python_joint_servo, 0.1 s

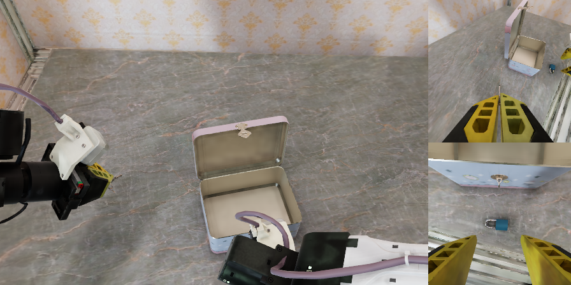R joints 73 77 42 -44 18 54, 116 -90 52, 33 8 -94, 30 -95 2, 65. L joints -1 49 38 -38 34 32, 231 193 170, 50 -60 -62, -77 -64 0, 0. Camera -98 -19 697, 62 6 -78, 7 -100 -2
right.servo_j([1.280, 1.347, 0.725, -0.760, 0.307, 0.948])
right.gripper.move(0.065)
left.servo_j([-0.020, 0.860, 0.665, -0.655, 0.600, 0.565])
left.gripper.move(0.000)

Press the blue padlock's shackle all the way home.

right.servo_j([1.287, 1.342, 0.704, -0.749, 0.294, 0.961])
right.gripper.move(0.066)
